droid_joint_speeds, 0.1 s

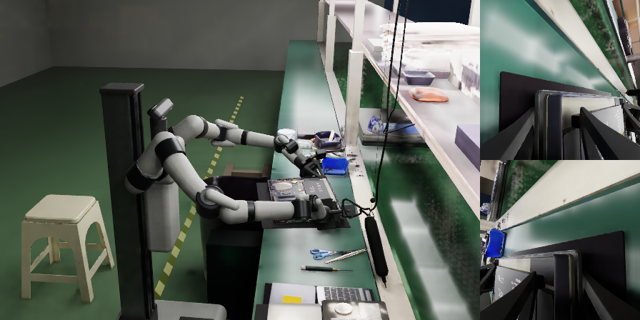R joints -50 30 -34 -67 111 46 -3, 670 -75 29, 50 77 -39, 14 -52 -85, 38. L joints -34 62 -26 -93 127 35 2, 623 254 29, 71 -58 -40, 2 -55 83, 38. Torso joints 400. Base. Camera 541 -1742 832, -12 93 -34, 99 12 0

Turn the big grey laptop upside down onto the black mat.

[-0.10, -0.13, -0.01, 0.24, 0.00, 0.15, 0.08, 1.00, -0.08, -0.11, -0.03, 0.14, 0.03, 0.13, 0.16, 1.00, 0.000, 0.000, 0.000, 0.00]
